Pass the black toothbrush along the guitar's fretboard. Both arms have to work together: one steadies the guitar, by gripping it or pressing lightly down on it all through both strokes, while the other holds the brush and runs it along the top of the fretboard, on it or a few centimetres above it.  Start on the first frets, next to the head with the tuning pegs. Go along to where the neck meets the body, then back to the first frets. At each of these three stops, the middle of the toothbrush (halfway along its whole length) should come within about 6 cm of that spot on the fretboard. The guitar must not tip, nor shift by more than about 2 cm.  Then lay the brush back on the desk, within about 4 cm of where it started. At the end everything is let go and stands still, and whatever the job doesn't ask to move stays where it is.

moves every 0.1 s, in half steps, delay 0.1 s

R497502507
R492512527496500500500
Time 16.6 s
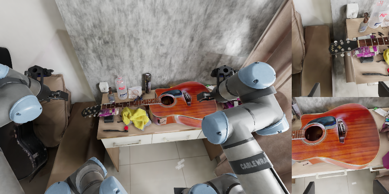C547 R575628365501588548600499500088 L392632368503588547600496502087

R480526559489500500500
R470548596483498499500
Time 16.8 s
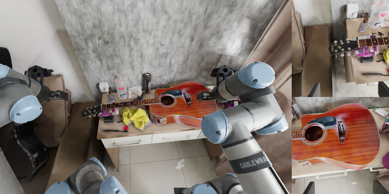C547 R575630367501588547600499500088 L392632368503588547600496502087

R462570634478498499500
R455602664472498499500
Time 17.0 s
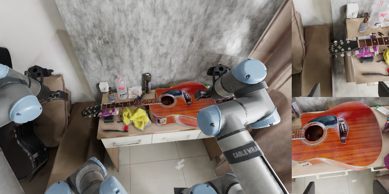C547 R573633373501590544600499501088 L392632368503588547600496502087

R454634687469498497500
R454668701466498498500
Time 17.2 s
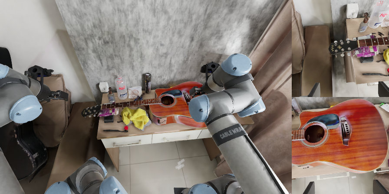C547 R570639383501592538600498501088 L392632368503588547600496502087

R465638657474498499500
R470660655471500500500
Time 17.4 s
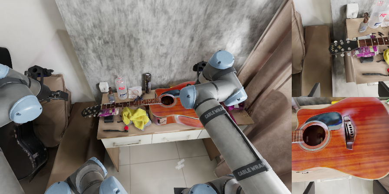C547 R567649395501595531600498502088 L392632368503588547600496502087

R474680651471500500500
R478706652469500501500
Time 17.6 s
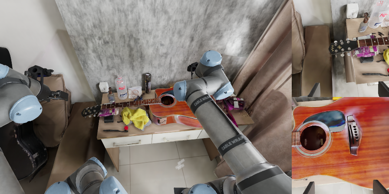C547 R565658404501597526600498502088 L392632368503588547600496502087

R485668618475500502500
R490674607477500503500
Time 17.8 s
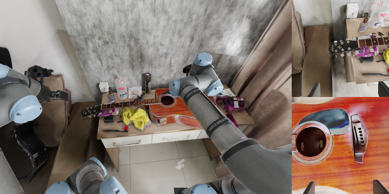C547 R564670413501598520600498502088 L392632368503588547600496502087

R492668591479500502500
R496658577481500503500
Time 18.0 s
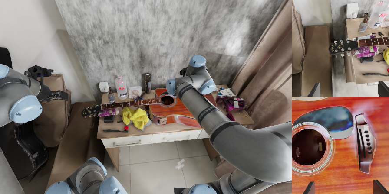C547 R563680419501599515600499502088 L392632368503588547600496502087

R497630560486500502500
R500588539490500502500
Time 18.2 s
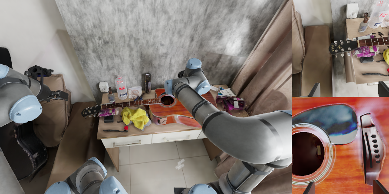C547 R563690423500599511600500502088 L392632368503588547600496502087

R500552524
R501526513
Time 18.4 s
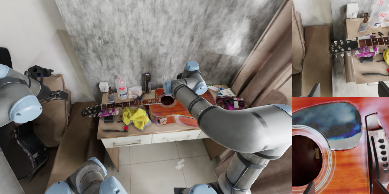C547 R563695425500600509600500502088 L392632368503588547600496502087

R500512509
R501504507
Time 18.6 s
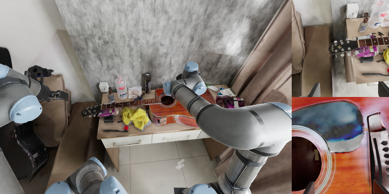C547 R563696426499600509600500502088 L392632368503588547600496502087

R500500504
hold
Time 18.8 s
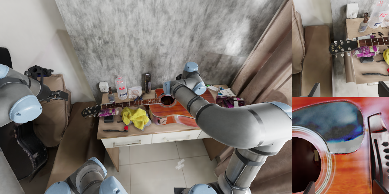C547 R563696426499600508600500502088 L392632368503588547600496502087

hold
hold
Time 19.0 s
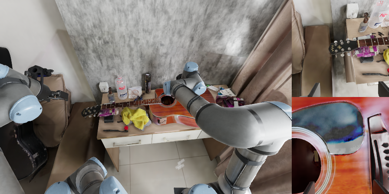C547 R563696426499600509600500502088 L392632368503588547600496502087

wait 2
L500508504499504502500
L504528515496516505500
L511560534489534510500
L525600553482558516500
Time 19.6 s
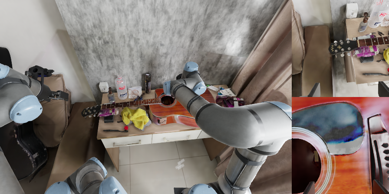C547 R563696426499600509600500502088 L392634369503589546600497498087

L543642572477580523500
L566682582473602527500
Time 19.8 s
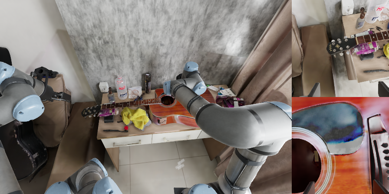C547 R563696426499600509600500502088 L394640373506591542599501485087

L593718585468618532500
L583678565475596526500
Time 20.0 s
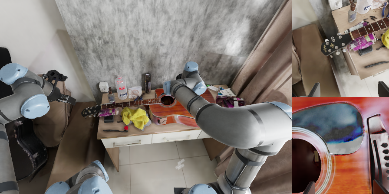C547 R563696426499600509600500502088 L398651378509593535593505464087

L605696555474604528500
L624710542474612528500
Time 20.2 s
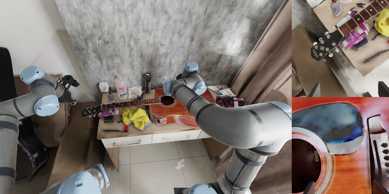C547 R563696426499600509600500502088 L403663382510596527583507444087

L645734528474624530500
L621688514479600523500
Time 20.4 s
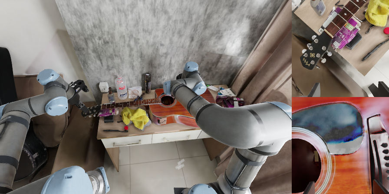C547 R563696426499600509600500502088 L411676385510598520567508426087

L628690498479602523500
L626684482479600523500
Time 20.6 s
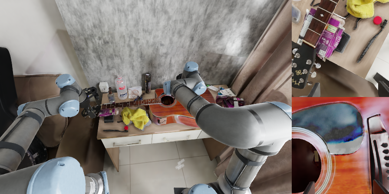C547 R563696426499600509600500502088 L419688386508599513548508413087

L625680470479598522500
L612662465480590520500
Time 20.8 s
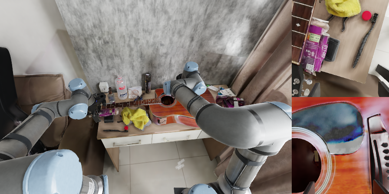C547 R563696426499600509600500502088 L426699385506600507529505404087

L587626467485570515500
L557582475491546511500
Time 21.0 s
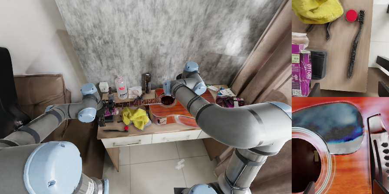C547 R563696426499600509600500502088 L433708383503600503510502401087

L533548484495526506500
L517526490497514503500
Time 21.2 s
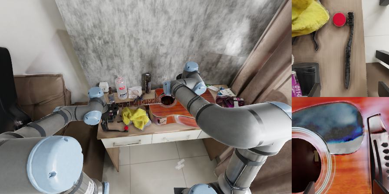C547 R563696426499600509600500502088 L436713381501600501501501400087

L509514495499506502500
L503508497
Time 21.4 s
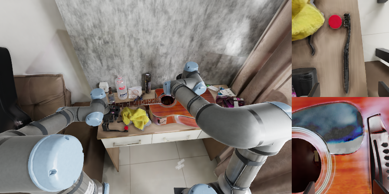C547 R563696426499600509600500502088 L437714381500600500499500400087

L501504498
hold
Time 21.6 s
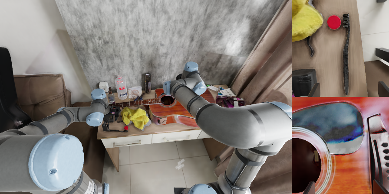C547 R563696426499600509600500502088 L437714381500600500499500400087

hold
hold
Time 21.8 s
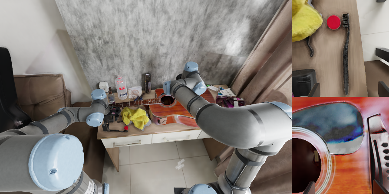C547 R563696426499600509600500502088 L437714380500600500499500400087

hold
R502504501500500500460 L504510500500500500460
R502508501500500500460 L508522501500500500460
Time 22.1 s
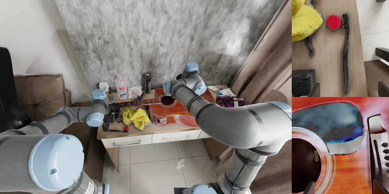C547 R563696426499600509600500502088 L437714380500600500499500400087

R502508501500500500460 L508524501500500500460
R502510501 L510532502
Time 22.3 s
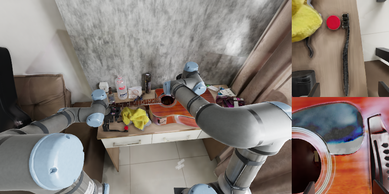C547 R563697426499600509600500502074 L437716381500600500499500400079

R500512500500500500460 L510534502500500500460
R502512501500500500460 L510536502500500500471
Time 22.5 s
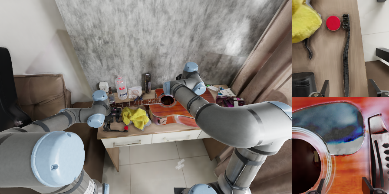C547 R563697426499600509600500502047 L438718381500600500499500400047

R502510501500500500460 L510532502500500500485
R502510501500500500460 L510530502500500500486
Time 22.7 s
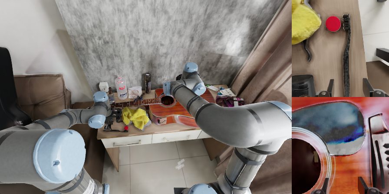C547 R563698427499600509600500502036 L439720381500600500498500400043

R502508501500500500464 L510528502500500500490
R502508501500500500478 L508526501
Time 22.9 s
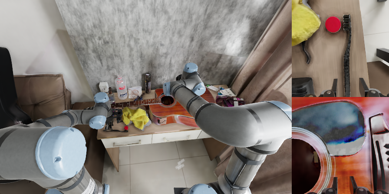C547 R563698427499600509600500503010 L439722381500600500498500400033

R500508500500500500490 L508526501
R500506500500500500493 L506524501
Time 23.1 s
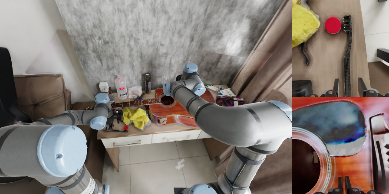C547 R563699427499600509600500503002 L440723381500600500498500400033

R500506500 L506520501
R502504501 L506518501
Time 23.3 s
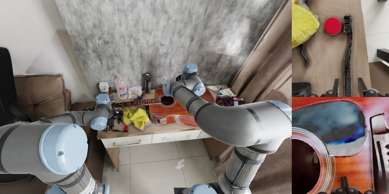C547 R563699427499600509600500503000 L440725381500600500498500400033

R502504501 L506516501
R502504501 L504516500
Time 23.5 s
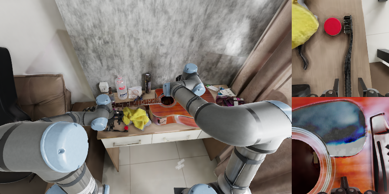C547 R563699427499600509600500503000 L440726381500600500498500400033

L504514500
L504514500
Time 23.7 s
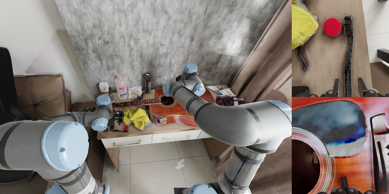C547 R563699427499600509600500503000 L441727381500600500498500400033

R501502498 L504512500
L504510500
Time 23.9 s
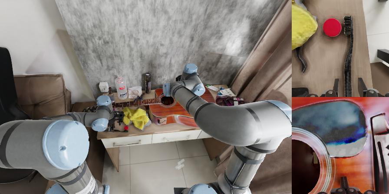C547 R563700427499600509600500503000 L441728381500600500498500400033

R501502498 L504510500
L503508499
